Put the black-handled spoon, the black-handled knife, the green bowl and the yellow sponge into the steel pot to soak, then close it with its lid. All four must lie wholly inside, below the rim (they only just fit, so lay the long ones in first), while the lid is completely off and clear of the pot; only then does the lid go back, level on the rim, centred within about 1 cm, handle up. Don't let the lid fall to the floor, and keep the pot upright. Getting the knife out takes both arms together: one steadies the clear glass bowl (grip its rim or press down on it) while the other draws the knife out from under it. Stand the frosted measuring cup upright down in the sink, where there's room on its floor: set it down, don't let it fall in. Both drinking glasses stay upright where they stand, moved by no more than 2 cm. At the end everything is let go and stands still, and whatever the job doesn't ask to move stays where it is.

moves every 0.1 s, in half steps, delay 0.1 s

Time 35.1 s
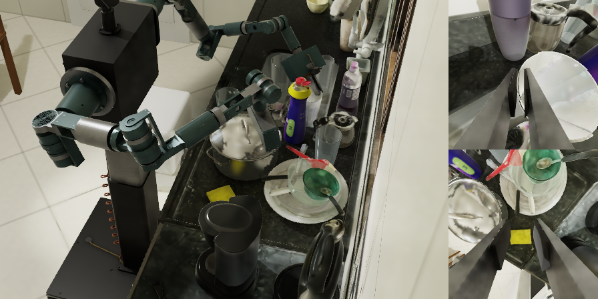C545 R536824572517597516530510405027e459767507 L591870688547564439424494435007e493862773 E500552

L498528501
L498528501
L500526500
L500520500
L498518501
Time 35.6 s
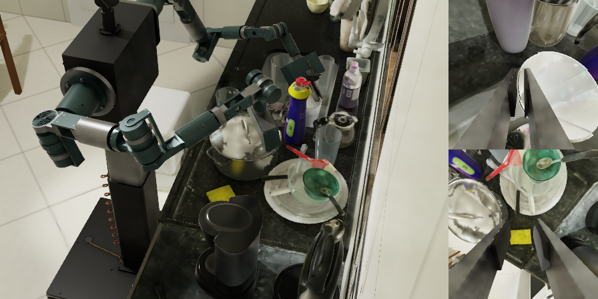C545 R536824572517597516530510405027e459767507 L591877688547564439424494435007e490864773 E500552

L498520501
L500518500
L500516500
L500514500e491510490
L500514500e491510490
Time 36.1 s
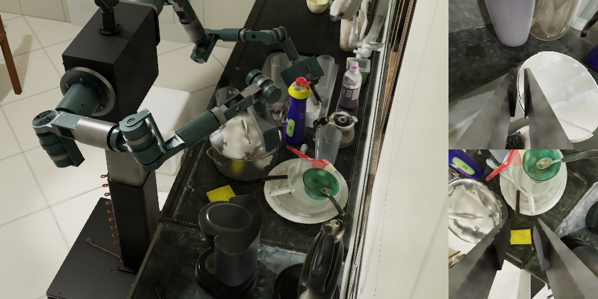C545 R536824572517597516530510405027e459767507 L591881688547564439424494435007e488865773 E500552

L500512500
L501510502
L501508502
L500508500
L500508500
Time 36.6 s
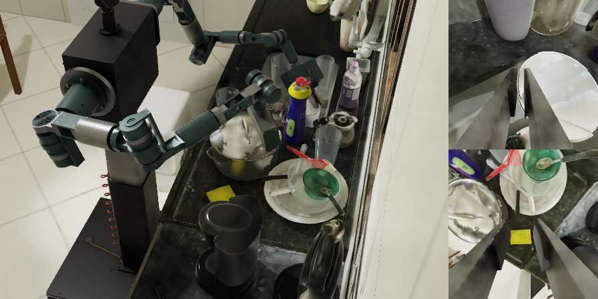C545 R536824572517597516530510405027e459767507 L591884688546564439424494435007e487867772 E500552

L500508500
L500508500
L500508500
L498508501
L500508500
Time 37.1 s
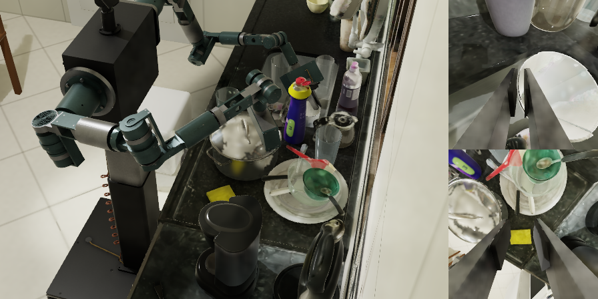C545 R536824572517597516530510405027e459767507 L591886688547564439424494435007e486867771 E500552

L500508500
L501508502
L500508500
L500506500
hold
